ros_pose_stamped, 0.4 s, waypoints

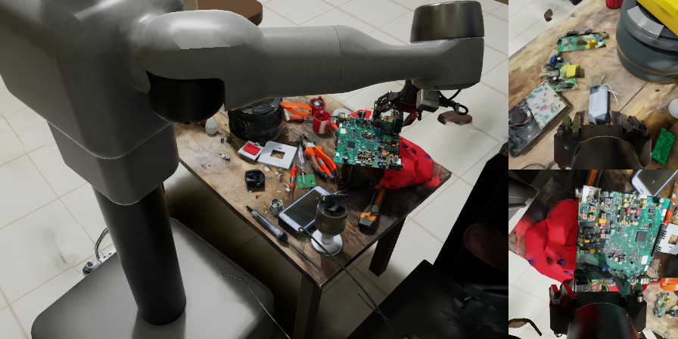R 608 -262 130, 16 32 -93, -56 81 18, 74. L 499 265 18, 39 -28 -87, -77 -63 -14, 46. Camera -325 -591 947, 52 44 -73, 64 -77 0
right_pose: {position: {x: 0.6081, y: -0.2617, z: 0.1302}, orientation: {x: -0.279, y: 0.943, z: 0.134, w: 0.124}}
right_gripper: {position: 0.0742}
left_pose: {position: {x: 0.4990, y: 0.2650, z: 0.0185}, orientation: {x: 0.868, y: -0.430, z: 0.247, w: 0.041}}
left_gripper: {position: 0.0464}

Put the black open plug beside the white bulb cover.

right_pose: {position: {x: 0.6081, y: -0.2617, z: 0.1302}, orientation: {x: -0.280, y: 0.943, z: 0.134, w: 0.124}}
right_gripper: {position: 0.0332}
left_pose: {position: {x: 0.4690, y: 0.2626, z: 0.0542}, orientation: {x: 0.857, y: -0.455, z: 0.237, w: 0.045}}
left_gripper: {position: 0.0470}
